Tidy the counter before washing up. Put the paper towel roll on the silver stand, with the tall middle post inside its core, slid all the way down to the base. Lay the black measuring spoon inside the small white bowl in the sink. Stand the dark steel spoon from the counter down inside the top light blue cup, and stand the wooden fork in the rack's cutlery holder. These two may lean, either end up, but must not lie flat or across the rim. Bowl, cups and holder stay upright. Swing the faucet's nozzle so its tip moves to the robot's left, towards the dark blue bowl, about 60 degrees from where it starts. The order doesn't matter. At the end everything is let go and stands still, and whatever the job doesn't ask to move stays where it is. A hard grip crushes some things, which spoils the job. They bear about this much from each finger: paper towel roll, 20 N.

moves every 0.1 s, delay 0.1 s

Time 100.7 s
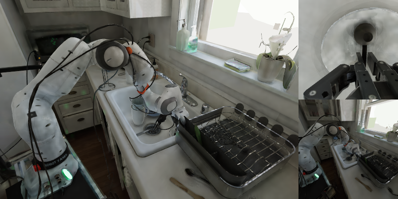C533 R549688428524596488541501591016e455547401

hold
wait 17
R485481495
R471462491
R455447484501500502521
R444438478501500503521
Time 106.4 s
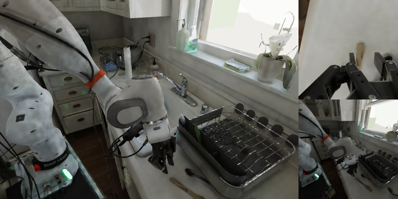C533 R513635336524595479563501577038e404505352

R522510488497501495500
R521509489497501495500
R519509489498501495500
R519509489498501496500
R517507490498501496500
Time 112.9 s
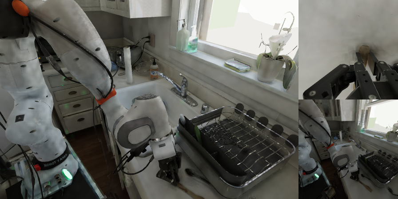C533 R520648331529593476564500576017e423508358

R497502502
R497502502
R497502502
R497502502
R497502502
R497502502
R497502502
R497502502
R497502502
R497502502
R497502502
R497502502
R492480499502503503490
R486458496503507505490
R484445494506514508490
R484434496509518508490
R486432498511520508490
R486435501513520508490
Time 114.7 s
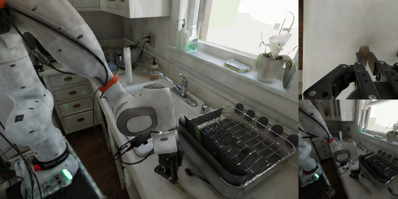C533 R517637328518595475576503565017e414506355

R488438502514521508490
R489441503515521508490
R492442504515521507490
R494443504516522506490
R496443502516523505490
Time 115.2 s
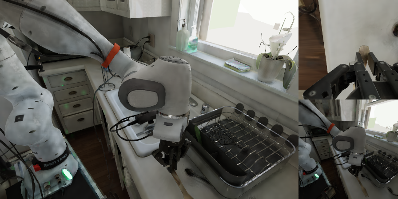C533 R514618327503599487591503542017e403505351

R497443501516524505490
R499442500517524504490
R501442501517525503490
R504442501518525502490
R507443501518524502490
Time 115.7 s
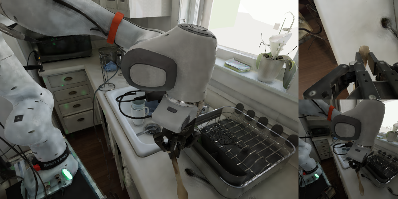C533 R514600326497600505599503513017e402505350

R511444501518524501490
R515445501517524501490
R520448502517524500490
R524449502517524500490
R528452502517524499490
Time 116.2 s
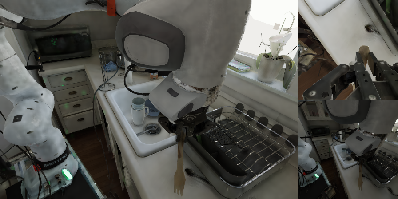C533 R518582326503597525599502483017e404505350

R531454502516524498490
R535457503516523496490
R538459504516523496490
R540462504516523495490
R543465503515524494490
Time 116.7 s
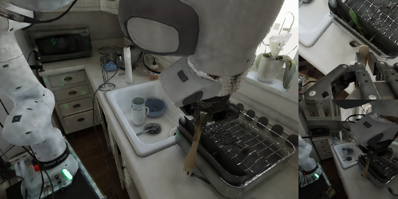C533 R531569327517590540589503455017e409506350

R547470502514524492490
R550475502514525490490
R551482503513525489490
R551487504513525488490
R535491505510517491490
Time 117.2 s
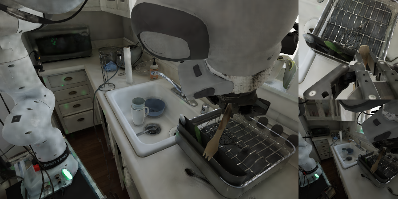C533 R548563328539581544572503431017e414506352

R528499506509516492490
R524502505509515491490
R523503505509516491490
R514500505507512493490
R508501504506510493490
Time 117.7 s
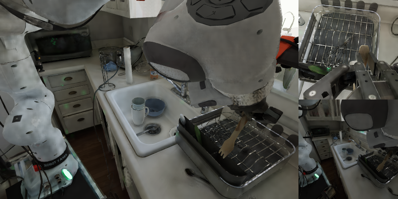C533 R560567328554573541558503419017e416507353

R505500504506509493490
R502500503506509493490
R500498504505507493490
R498496505505506493490
R498494505505505493490
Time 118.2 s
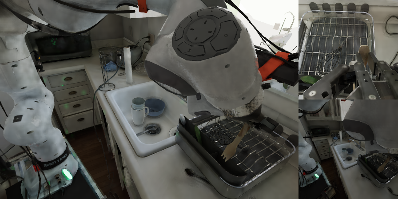C533 R563572328561570537549503413017e416507354

R497493505505505493490
R496493505504505493490
R495490505503503493490
R494488505503501494490
R494485505503500494490
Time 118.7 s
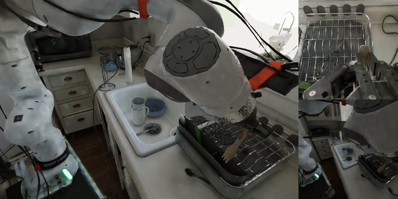C533 R564576328565568534544504410017e416507354

R494484504503500495490
R495484504503500495490
R495484504503500495490
R495486503502500496490
R495491502501500497490
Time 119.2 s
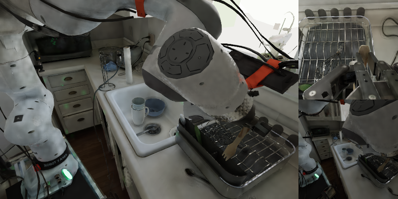C533 R564574329567565535544504410017e415506354

R497495501
hold
R501502499
R502503498
R502502498
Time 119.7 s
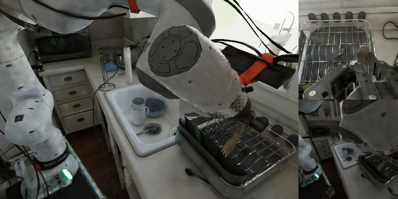C533 R562571330568563536544504410017e411506353

R503501498
R503501498
R503501499
R503501499
R503501499
R503501499
R503501499
R502500499
R502499499
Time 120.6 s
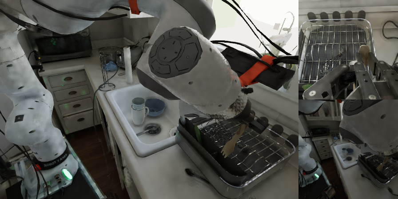C533 R562572330568564536544504410017e412506353

R502499499
hold
hold
hold
hold
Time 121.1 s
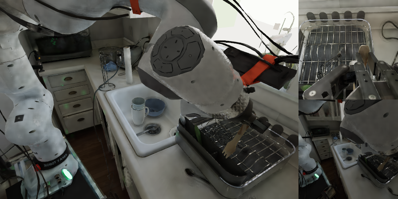C533 R563572329568564535544503410017e413506353

hold
R501509499
R502519498
R501533498
R498544497
R495550498
R493548497
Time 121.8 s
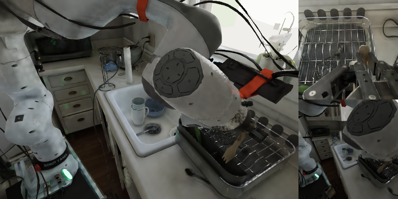C533 R564580329568563536544504410017e416507354

R493537497
R493530497
R493524498
R493521498
R492519498
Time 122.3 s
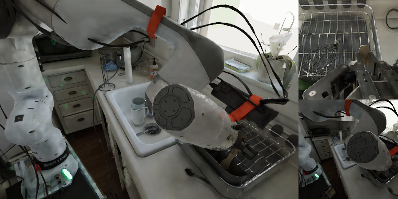C533 R563593328568564536544504410017e422508356

R492517499
R493513499
R493512500
R493511500
R492512500
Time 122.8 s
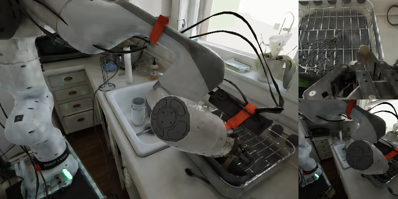C533 R563597328568564536544504410017e424509356

R492513501
R493511501
R493508501
R494505501
R494504501
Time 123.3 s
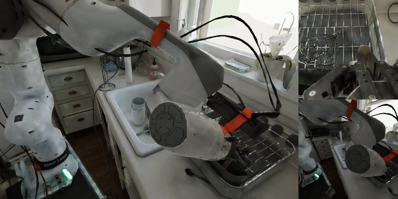C533 R562600328568564536544504410017e424509357

R494503501
R494503501
R495503501501500500514
R496501502501500500512
R497499502501500500512
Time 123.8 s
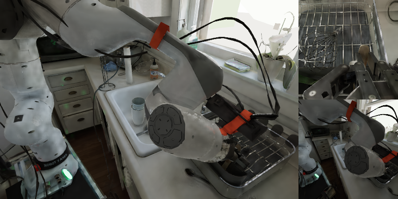C533 R561601328568564536543504410020e424509356

R498497502500500499505
R498496502
R498496502
R498497501
R499498500
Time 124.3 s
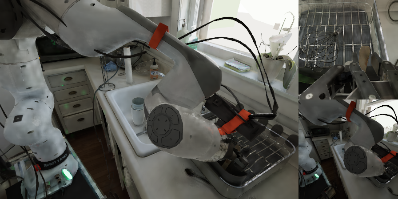C533 R561601328568564536543504410029e424509356

hold
hold
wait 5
R484490496
R467478492
R454483496502501497523
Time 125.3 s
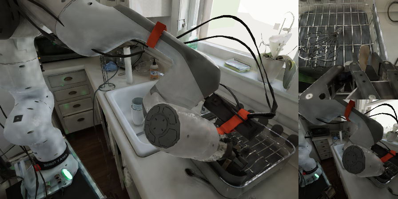C533 R560600327569564535543503410029e421508355

R445490501505502493523
R444501506506503491520
R447514511505504491512
R452522513504505492500
R458525515503506492500
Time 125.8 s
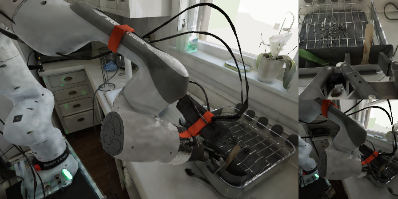C533 R544600327576556533539502408051e406505350

R463529516502507495500
R467531517501508497500
R471531516500508498500
R476533517499509500500
R479535516498510503500
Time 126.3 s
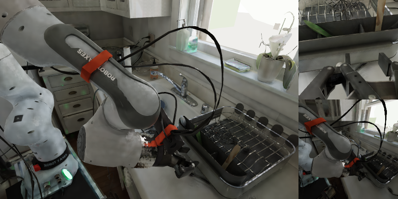C533 R530613332582551525528502404051e399505349

R482535515498510504500
R489537514497510507500
R495538511497510508500
R501536508497510509500
R505531505497508508500
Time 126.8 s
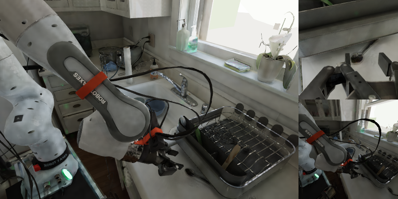C533 R522626338582556513514502401051e402505351

R511526502497507508500
R517520499497506508500
R519516497498505507500
R520513497498505506500
R519512497498505505500
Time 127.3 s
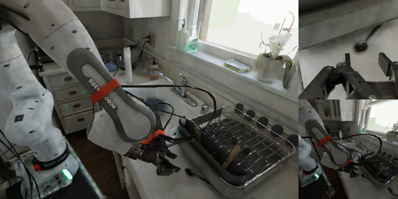C533 R523634340577563506507502400051e411505355

R517511498499505505500
R517511498498504505500
R517510498498504505500
R515508498499503504500
R514506497499503503500
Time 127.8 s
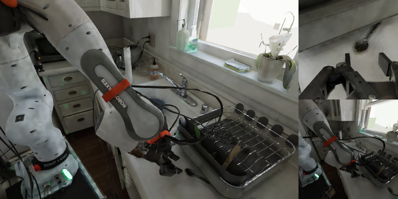C533 R525637341574567502502501400051e416506358

R512504497
R511502496
R511501497
R510500497
R509500498
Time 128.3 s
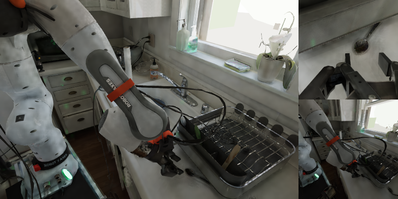C533 R526638341573569501501500400051e419507359

R506501498
R503502498
R501501498
R499500498
R499499498
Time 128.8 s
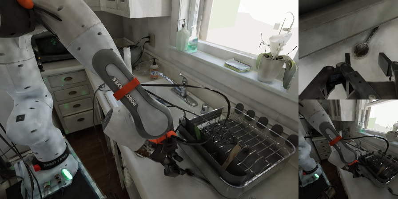C533 R528639340572569500500500400051e421508360

R499498499
R499498500
R499498501
R499498501
R499498501
R499498501
R499498501
R499498501
R499498501
R499498501
R499498501
hold
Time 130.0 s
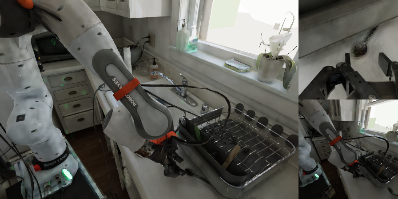C533 R528639340572569500499500400051e421508360

hold
hold
R498501500
hold
hold
hold
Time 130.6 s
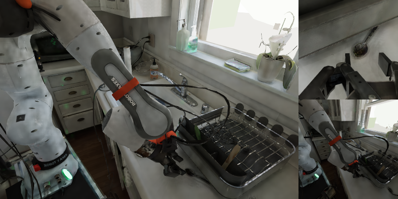C533 R528638340572569500499500400051e421508360

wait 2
R508507499500498499500
R513513499
R516517498
R518521498
R520522497
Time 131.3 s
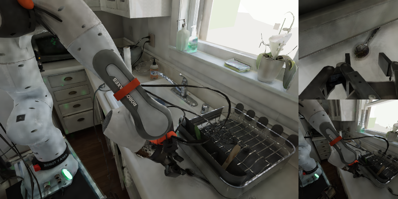C533 R529639341573568501501500400051e422508360

R521521497
R521519497
R518516498
R517515499
R517515500
